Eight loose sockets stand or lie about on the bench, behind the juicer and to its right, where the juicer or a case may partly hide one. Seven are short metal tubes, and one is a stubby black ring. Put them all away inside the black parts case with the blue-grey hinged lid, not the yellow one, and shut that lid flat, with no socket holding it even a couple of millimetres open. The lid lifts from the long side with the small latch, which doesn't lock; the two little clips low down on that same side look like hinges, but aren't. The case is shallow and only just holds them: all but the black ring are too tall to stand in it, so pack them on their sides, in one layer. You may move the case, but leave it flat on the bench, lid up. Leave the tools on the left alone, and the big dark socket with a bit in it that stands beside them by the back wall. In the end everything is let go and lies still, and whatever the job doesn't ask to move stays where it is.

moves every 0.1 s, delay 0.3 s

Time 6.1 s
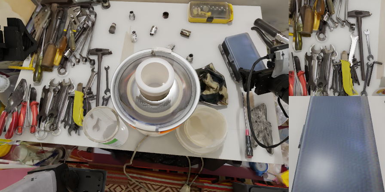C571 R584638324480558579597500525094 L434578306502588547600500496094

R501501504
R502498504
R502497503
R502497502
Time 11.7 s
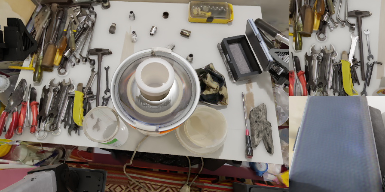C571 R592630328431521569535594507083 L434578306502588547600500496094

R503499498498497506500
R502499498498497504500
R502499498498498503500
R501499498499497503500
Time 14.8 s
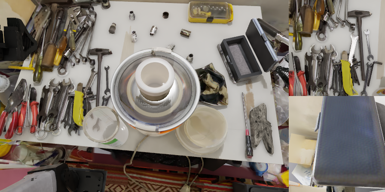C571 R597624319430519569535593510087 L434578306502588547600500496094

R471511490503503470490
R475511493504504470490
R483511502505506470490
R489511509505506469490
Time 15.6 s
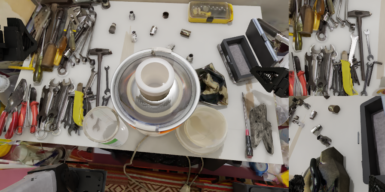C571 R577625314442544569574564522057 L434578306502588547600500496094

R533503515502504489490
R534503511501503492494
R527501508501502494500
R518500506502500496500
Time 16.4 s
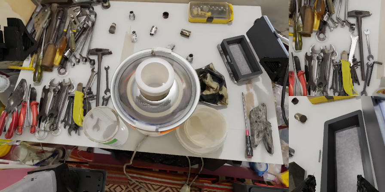C571 R587627323458552574588544519039 L434578306502588547600500496094

R467482514504496497500
R466480523505495495500
R475480530507497495500
R478488533506497494500 L502505514500501500493
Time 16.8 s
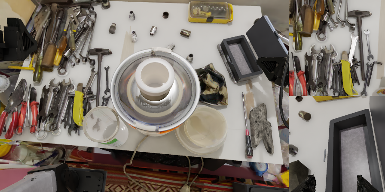C571 R582626323455552572587544523039 L434578306502588547600500496094

R477495531506497494500 L503511528501501500493
R475494533507496493500 L503515541
R482491528508497494500 L503512537
R480489529510496493500 L504511538504500500493
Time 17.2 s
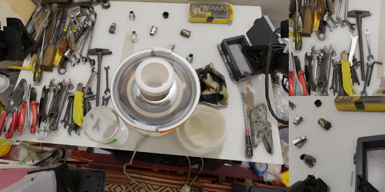C571 R571622331449550570585540533039 L434579307502588547600500496090

R477489529511495493500 L505512539505500500493
R470491533512494493500 L506516544504500500500
R477491527511495494500 L504514538503500500500
R477491526512496494500 L505515538503499501492
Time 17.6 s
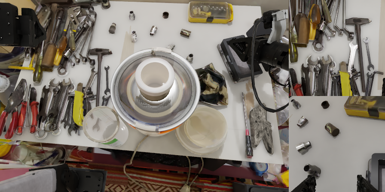C571 R563622338446551567584538539039 L436584317504589546600499493083

R474491527513496494500 L507515538505499501492
R467491530514494494500 L510518542505499501500
R473491525512496495500 L506516535504499500500
R474492524512496495500 L507518535504499500493
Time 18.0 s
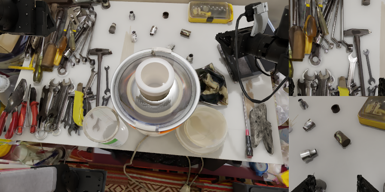C571 R554623344443550565582533547039 L438590328505589546600499491076

R472493524513496495500 L508520536504499500493
R465494526514495495500 L512524540504499501500
R471495521512496495500 L510521533503499501500
R471496519512496496500 L510522532503499500493
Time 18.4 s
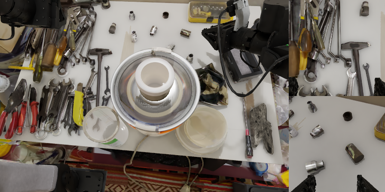C571 R545623349439548563579529555039 L440595337506588548599499489069

R469495520513496496500 L511522533504498500493
R464497521514496496500 L513527536504499500500
R470497517512497496500 L512524530503499500500
R469498515512497496500 L512525529503499500493
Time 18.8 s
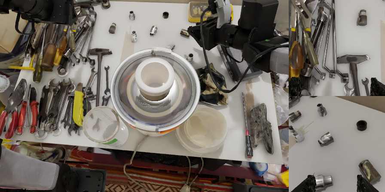C571 R534625353435546560575524562039 L444603346507587548599499488062

R468498516513497497500 L513526529504498500493
R462499517514496497500 L516531532504499500500
R469499514512497497500 L513527527503499500500
R468500511512497497500 L514528526503499500493
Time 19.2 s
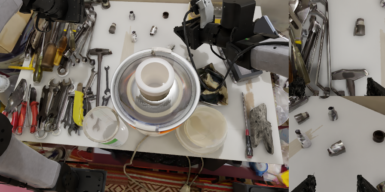C571 R523627355432545558571519568039 L448611354508587549599499486056

R467499511512497498500 L515528526504498500493
R464501512513497498500 L517531527504499500500
R469501509512497498500 L515529523503499500500
R472501507511498498500 L512527519503498500493
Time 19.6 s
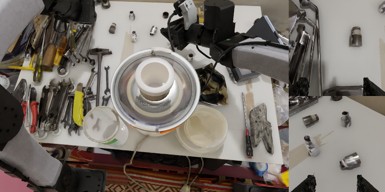C571 R513630357429543555566514574039 L453620361509586549599499485049

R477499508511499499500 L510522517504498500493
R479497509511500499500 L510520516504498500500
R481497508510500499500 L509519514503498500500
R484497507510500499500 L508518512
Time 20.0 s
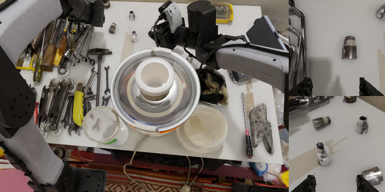C571 R503633357426542553561510578039 L458628366510586550599499483043

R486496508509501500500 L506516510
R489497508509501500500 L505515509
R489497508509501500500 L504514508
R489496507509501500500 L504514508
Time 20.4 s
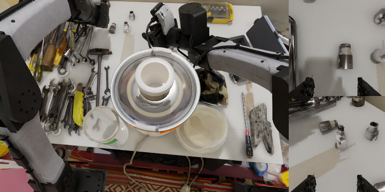C571 R497635357424540552559507581039 L460632369510585552599499483041

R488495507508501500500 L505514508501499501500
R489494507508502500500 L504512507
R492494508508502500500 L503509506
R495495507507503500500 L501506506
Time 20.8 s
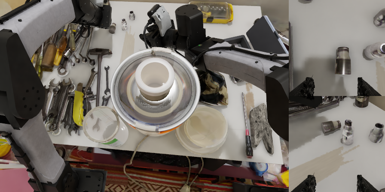C571 R495636357424540551558506581039 L462635370510585552599499483041

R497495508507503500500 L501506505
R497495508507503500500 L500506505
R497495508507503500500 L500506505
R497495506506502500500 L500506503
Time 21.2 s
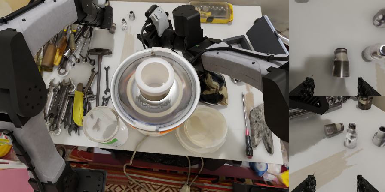C571 R494636356423539551557505582039 L462636370510585552598499483041

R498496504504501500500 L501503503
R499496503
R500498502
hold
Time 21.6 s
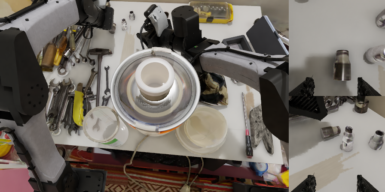C571 R493635358424537554559502581039 L462638371509585553599500483041

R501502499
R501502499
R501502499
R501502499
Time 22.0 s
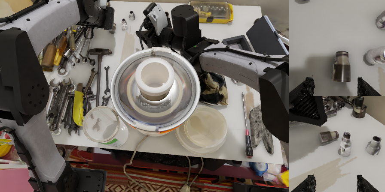C571 R493634359424535555559500581039 L463638371509584553599500484041

R501502499
R500502499
R501502499
R501502499
R512500501496501493500
R524497503492503487500
R534497501489504482504
R541491500487504480500
R547487495487504479508
R548482490487503480506
R545482483487502481507
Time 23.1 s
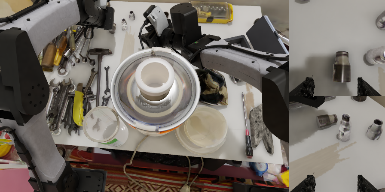C571 R496639358429548552559500581041 L463638372509584553599500484041

R540484480487501483500
R535487479488500485500
R526486483492500489500
R523484485493500492500
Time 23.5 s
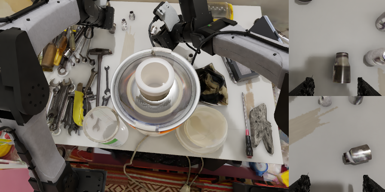C571 R508640358442567546561499579050 L463638372509584553599500484041

R521480487495500493500
R519477489496500494500
R518475490497500495500
R517475491497501496500
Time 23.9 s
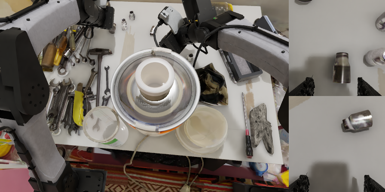C571 R515643353450577539561500580051 L463638372509584553599500484041

R516474491497501496500
R516474492498501496500
R516474492498500496500
R513474493
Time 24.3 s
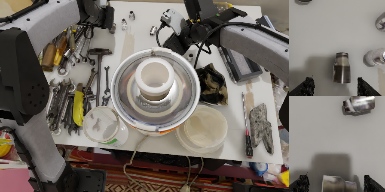C571 R518645351453582534560501580051 L463638372509584553599500484041

R511474494
R509473495
R508475495
R508474496
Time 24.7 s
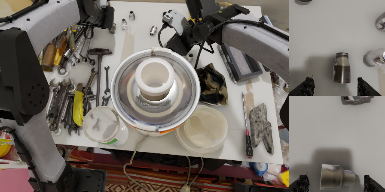C571 R520645350456584532560501580051 L463638372509584553599500484041

R508474496
R506476497
R504483499
R502494499
